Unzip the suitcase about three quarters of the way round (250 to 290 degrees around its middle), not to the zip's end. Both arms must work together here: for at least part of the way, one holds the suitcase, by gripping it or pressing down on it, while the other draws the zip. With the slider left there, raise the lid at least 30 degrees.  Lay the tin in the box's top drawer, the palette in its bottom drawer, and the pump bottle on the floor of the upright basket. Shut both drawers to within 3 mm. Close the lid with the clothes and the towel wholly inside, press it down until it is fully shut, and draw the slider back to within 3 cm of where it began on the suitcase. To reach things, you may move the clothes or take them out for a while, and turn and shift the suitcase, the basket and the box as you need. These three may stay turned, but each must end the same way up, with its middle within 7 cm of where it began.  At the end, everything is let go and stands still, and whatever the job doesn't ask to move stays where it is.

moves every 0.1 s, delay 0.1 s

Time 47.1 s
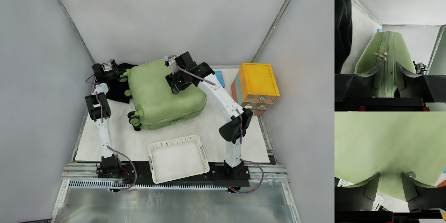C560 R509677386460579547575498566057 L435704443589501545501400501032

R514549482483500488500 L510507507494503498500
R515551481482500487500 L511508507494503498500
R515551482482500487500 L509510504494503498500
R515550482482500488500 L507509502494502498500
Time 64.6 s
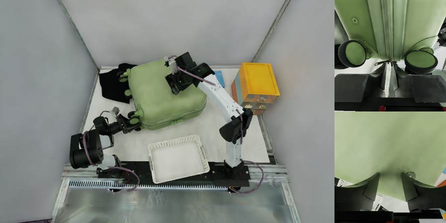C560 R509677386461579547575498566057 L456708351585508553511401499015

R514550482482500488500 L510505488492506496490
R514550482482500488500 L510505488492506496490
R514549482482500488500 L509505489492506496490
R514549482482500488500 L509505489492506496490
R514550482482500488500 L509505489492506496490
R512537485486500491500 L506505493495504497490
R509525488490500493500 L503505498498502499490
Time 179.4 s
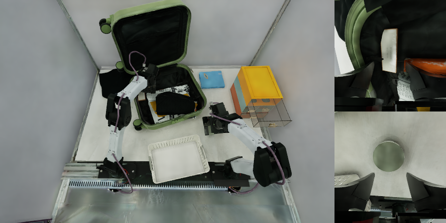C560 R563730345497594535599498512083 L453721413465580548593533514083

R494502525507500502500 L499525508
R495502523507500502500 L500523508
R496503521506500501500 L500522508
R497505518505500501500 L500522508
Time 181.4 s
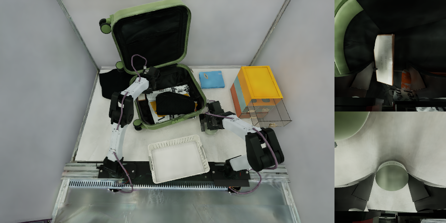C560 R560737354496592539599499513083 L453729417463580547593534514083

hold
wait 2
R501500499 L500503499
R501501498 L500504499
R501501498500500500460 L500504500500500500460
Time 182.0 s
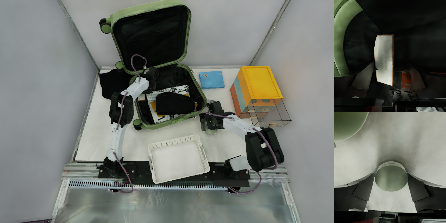C560 R560737354496592540599499513083 L453729417463580547593534514083

R501501498500500500460 L500504499500500500460
R500500499500500500460 L500503499500500500460
R500500499500500500460 L502505497499500499460
R500500499500500500460 L502505496499500499460
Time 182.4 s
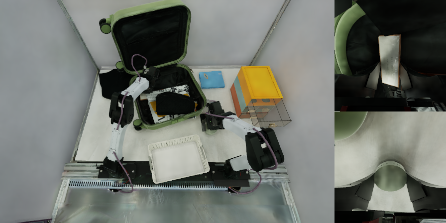C560 R560737354496592539599499513076 L453729418462579548592535515049

L502505496499500499460
L501505497
L502505496
L502505496
L502505496
L502505496
L502505496
L502505496
L502505496
R501477499 L502486494501500500490
R502453499 L503467491504500501490
R512435491500501500490 L502448486508500502490
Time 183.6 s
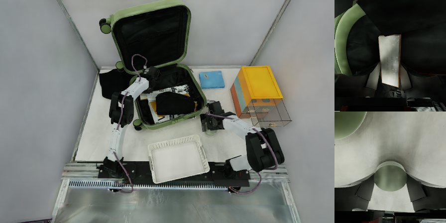C560 R561735352497593537599498513076 L452729417462579548592535515049

R520423489503502501490 L498429483511499503490
R531426486501503501490 L499412484514499504490
R524452484497501500490 L497422490512499504490
R524456489495501500490 L497424491512499505490
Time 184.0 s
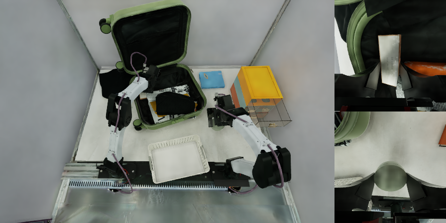C560 R568715352498590544600498508076 L453718414462576553592535517049

R520461491494499500490 L505440490509501504490
R521453495496500501490 L513445488508503503490
R522450499 L519444486508505502490
R513466497498498502490 L515447490508504501490
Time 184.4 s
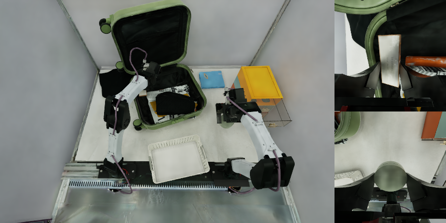C560 R576703351501591542600497504076 L455709412461572556591537517049

R513469495497498502490 L518453486507507499490
R514467496497498502490 L522460482505511497490
R518457499499499502490 L530465476503514496490
R513464501 L527471480502513496490
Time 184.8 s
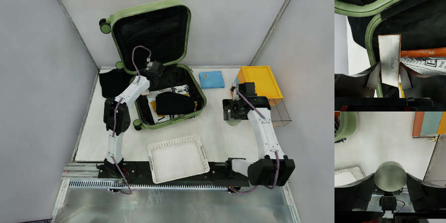C560 R582694350502592540600497502076 L461703409465571560593536511049

R514467500499499502490 L531475480502515495490
R516469500498498503490 L532479478500516494490
R522463503499500503490 L535480475500518493490
R529465506 L541476474501520492490
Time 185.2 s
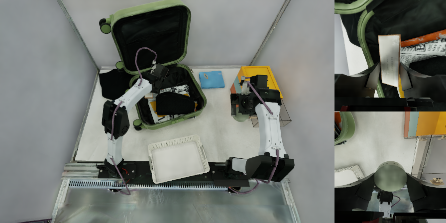C560 R589685351503592540600497499076 L468702403473574562594535499049

R531471505500497502490 L543475473501520491490
R532477506499496502490 L542475474501520491490
R534484506499495503490 L541476475501519491490
R535487507500494503490 L539478475500519491490
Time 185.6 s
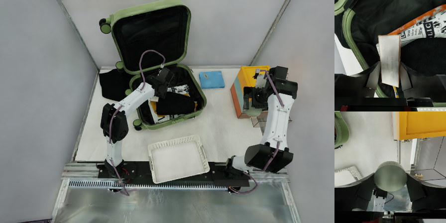C560 R603677353505592539600497495076 L481701394490578562593529479049

R537490506501494503490 L539479475500519491490
R526491506502494502490 L532478480501516492490
R526492509503494502490 L532478479501516491490
R527493511503494502490 L533477478501516491490
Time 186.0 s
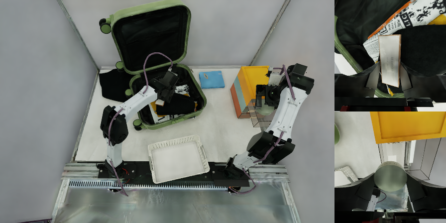C560 R615677354504593537600497495076 L489701389500580560591525467049

R536493514504495502490 L536477476501518491490
R530495512503496502490 L532476479501516491490
R519509511503495502490 L535477477501517491490
R509520510503495502490 L537477475500518490490
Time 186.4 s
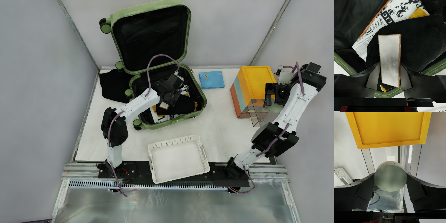C560 R626678356504593537600498496076 L497701383511582557587520454049

R507526511504495502490 L539476473500519490490
R505531508505497501490 L544475470500521489490
R502528507508497499490 L545474469500522489490
R498524506508498499490 L543473472500521488490
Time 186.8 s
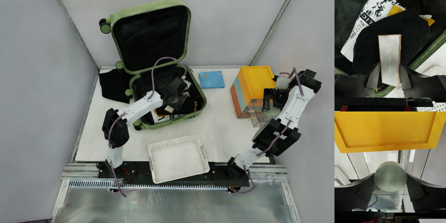C560 R628690356499595532600501498076 L506702376522584550579515441049

R497511506510498498490 L546473473500522488490
R498502507510498497490 L549474474500523487490
R497498506510498498490 L545474479500521487490
R497494506508498499490 L548483479500520488490
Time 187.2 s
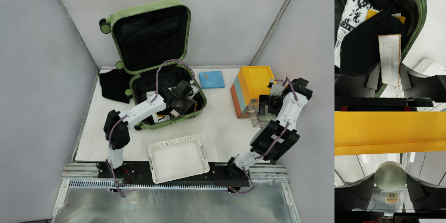C560 R627698354500594534600501499076 L516700368535584542568508428049

R498493507507498500490 L550492479498520490490
R498494507505498501490 L544495482499517492490
R498494507505499501490 L546499482499513493490
R498494506505499501490 L546499484500508494490
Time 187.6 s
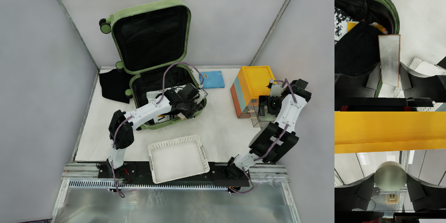C560 R627698354501593536600499499076 L526703363543584534558503418049

R497494506505499501490 L547498486501505495490
R498494505504499501490 L549503486500504495490
R498494504503499501490 L546507486500502496490
R499495502 L544510487499500497490
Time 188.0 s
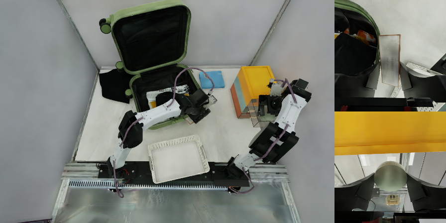C560 R626698355500592538600500500076 L538709358545585529552502415049

R500495501 L545509489500499498490
R501496501 L545508490500499498490
R501496501 L543508490499499499490
R501496501 L528501491
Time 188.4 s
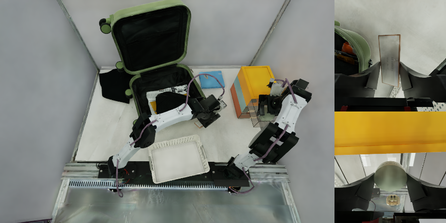C560 R626698356499592539600501500076 L553718356545585528551501414049

R501497501 L523507493
R501497500 L519513493499499501490
L524516495
L519510494
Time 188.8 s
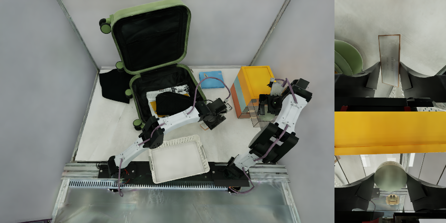C560 R626697356500592540600500500076 L560723356544585528552501414049

L508511491
L501506491
L502503495
L506494497501499495490
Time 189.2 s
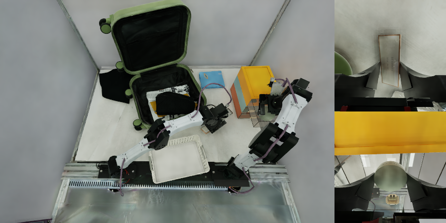C560 R626697356500592540600500500076 L560736354539588525552502414049

L511484499503499492490
L511485498502500493490
L507487497502500494490
L505490496502500495490
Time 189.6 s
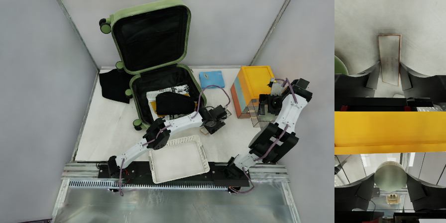C560 R626697356499592540600501500076 L561737354541587526552501415049

L503492495501500496490
L501494494501500497490
L500497494
L500497494
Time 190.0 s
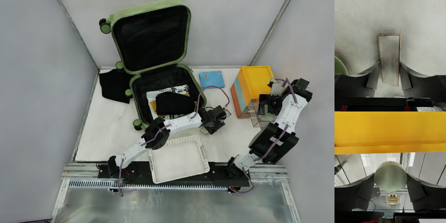C560 R626697356499592540600501500076 L561737354543586527552501415049

L500497494
L500497494
L500497494
L500497494
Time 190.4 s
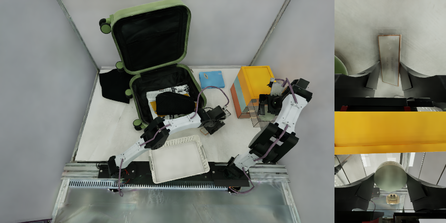C560 R626697356499592540600501500076 L561737354544585528552501415049

L500497494
L500497494
L500497494
R500500500500500499514 L501498498
R500500500500500499509 L501499502
R500500500500500499509 L502499502500500500522
L502498501500500500522
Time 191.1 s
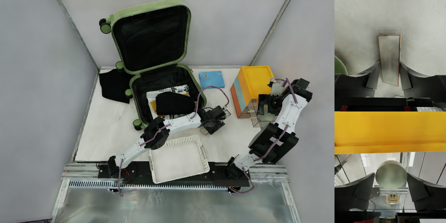C560 R626696356500592540600500500083 L561737354544585528552501415049

R500502501 L503498499500500500521
R500503501 L502499498
R500502501 L502498498
R500502501 L502499498
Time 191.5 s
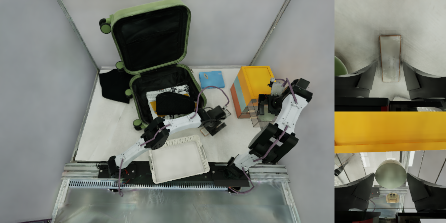C560 R626696355500592540600500500083 L561737355544585528552501415069

R500502501 L501498498
R495481496 L494478496
R490460491 L488457494
R495446492503502500500 L482440497
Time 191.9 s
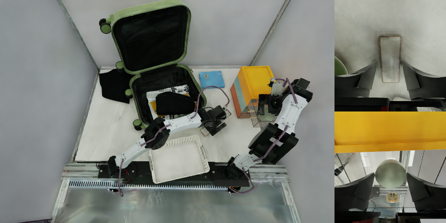C560 R626694355501592540600499500083 L561737355543586528552501415069

R499444492504504501500 L479422501501498498500
R496468490501503504500 L487425503502498495500
R495486483503505506500 L482425505503497493500
R495501478505507507500 L473435504503497494500
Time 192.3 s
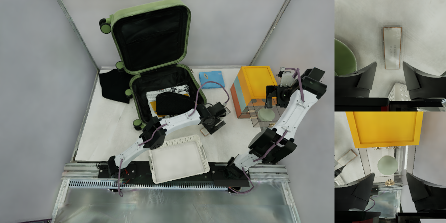C560 R628677355507588547600493498083 L556727353540588526553501415069

R496501474509508506500 L464443502501496497500
R495495473513509503500 L460446502501496497500
R495492475517508501500 L461447502502496496500
R495496476517508501500 L459451500501497497500
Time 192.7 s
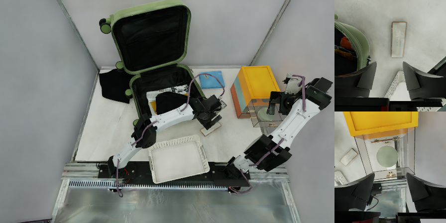C560 R627676345510585552599495488083 L547714355540587528556501417069

R499499476518508502500 L458453499501497497500
R503500478519507501500 L457454499502497496500
R505501482518505501500 L459461497501497497500
R505514490514501501460 L457467497499502497460
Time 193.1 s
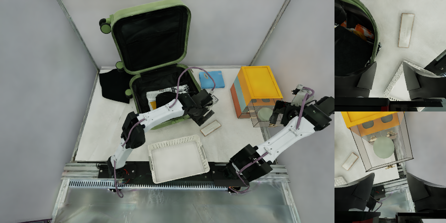C560 R628675334519576562596497474083 L535705355539587530560501420069

R505527497511497501460 L456472498497506497460
R505534502508496501460 L457479497496509497464
R505531509507495501464 L456484496494511497484
R504524516508495499469 L457487495494513496488
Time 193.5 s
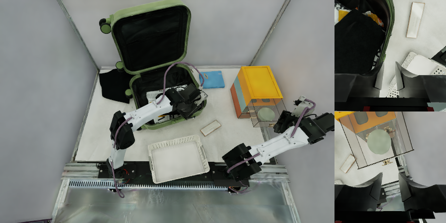C560 R628683330520572566596500470034 L522700358538588528560499420025

R503521521508494498483 L456490493493515496494
R501514527509494498500 L454492494493515495492
R499506533510494498500 L455492493493516495493
R499499537512494499500 L456493492493516494495
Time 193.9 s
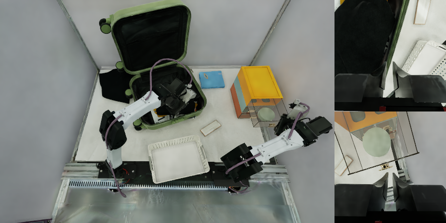C560 R630690333520569570596499474009 L507701360539590519555494416012

R499498529510496501500 L469491489495515495500
R499498530510496501500 L470493490494515495500
R498499532510495502500 L468493492494516494500
R496502536511494502500 L463495494493516494500
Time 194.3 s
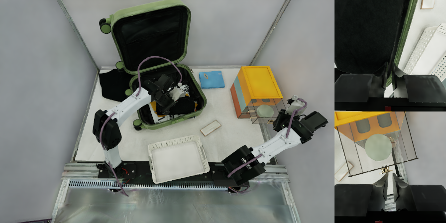C560 R630689340520563575597497477009 L495702362541591510548488413009

R496503542512493503500 L464505497492514496490
R497503547513492503500 L471513496492513497490
R496503551514491502500 L486526490491512498500
R496503552515491502500 L495539486490511499500
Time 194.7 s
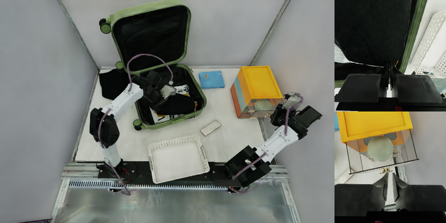C560 R630689351516557581598497482009 L484704366542591503541484410000

R495505546514493502500 L501543483491508500500
R495504541512494501500 L504539487494506498500
R495504532509495501500 L508530491498505496500
R495505525507496502500 L510526494501504494500
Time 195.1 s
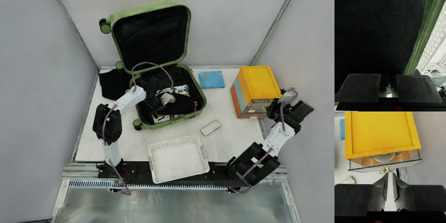C560 R629691362512549587599498488009 L481717363537593492538477410000

R495505521505498502500 L512524493501504494500
R494506519503498503500 L513523492501504494500
R495507515502499502500 L520514495501504494500
R497507510 L526509498501503494500
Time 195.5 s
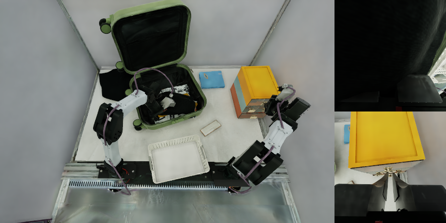C560 R628691368510545589599498490009 L481725361537593492537477410000

R499506507 L531504501500502494500
R499506507 L534501504500501494500
R498506507 L535497508501501494500
R498506507 L533495509501500494500
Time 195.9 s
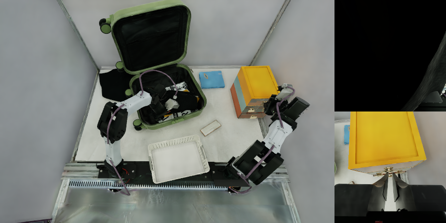C560 R628691368510545589599499489009 L487728361537593490535477409000

R498505507 L529495507501500494500
R498503506 L525495505501500495500
R498502505 L521495504501500495500
R498502503 L520495504501500495500
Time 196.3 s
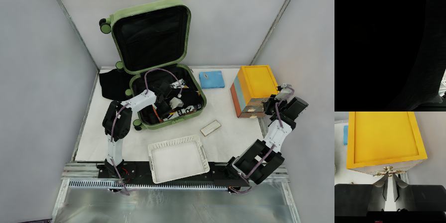C560 R628692369510545589599499489009 L493728364538592491535477409000

R498501502 L519495504500500495500
R498500501 L518495504500501496500
R498500501 L518495503500501496500
R498500501 L514496499500501496500
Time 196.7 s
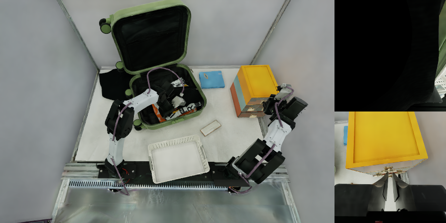C560 R628692370510544589599500489009 L496728366538592492535477409000

L510496497499501497500
L508495496499501497500
L508495497499501497500
L508495496500501497500
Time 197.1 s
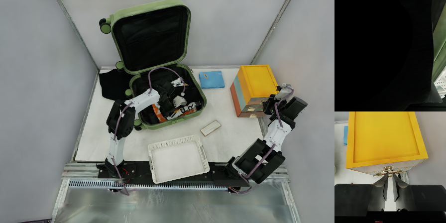C560 R628692370510544589599500489009 L497728366539592492535477409000

L508495496500501497500
L507495497500501497500
L506495498500500497500
L505495499500500497500
